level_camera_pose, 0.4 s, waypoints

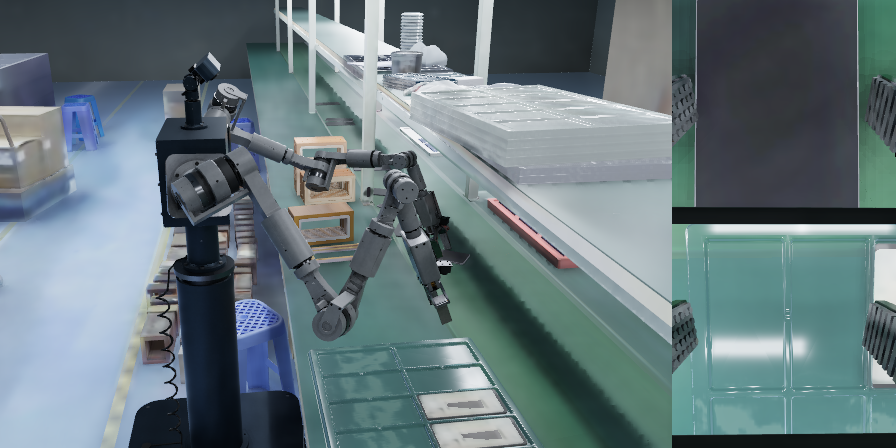R 230 688 1321, 34 94 5, 14 0 -99, 81. L 344 821 1977, 35 90 -24, -44 -7 -90, 81. Camera 829, 0 34 94, 100 0 0
R558672580534594505514500401081 L586705744535590476456493410081

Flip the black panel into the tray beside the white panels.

L586705744535590476456493411081
